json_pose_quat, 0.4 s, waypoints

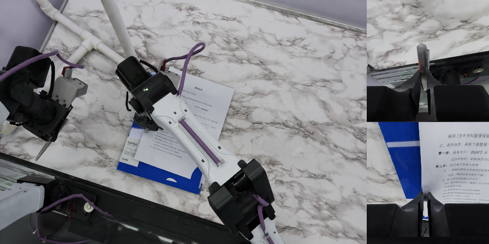R 259 130 45, 8 15 -99, -3 -99 -15, 8. L 153 343 100, -1 0 -100, -25 -97 1, 10. Camera 129 -11 748, 23 7 -97, 29 -96 0
{"right": {"position": [0.259, 0.130, 0.045], "rotation": [0.076, -0.996, 0.018, -0.041], "gripper": 0.008}, "left": {"position": [0.153, 0.343, 0.100], "rotation": [0.003, 0.992, -0.124, -0.007], "gripper": 0.010}}

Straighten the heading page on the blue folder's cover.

{"right": {"position": [0.236, 0.147, 0.044], "rotation": [0.075, -0.996, 0.010, -0.036], "gripper": 0.000}, "left": {"gripper": 0.000}}
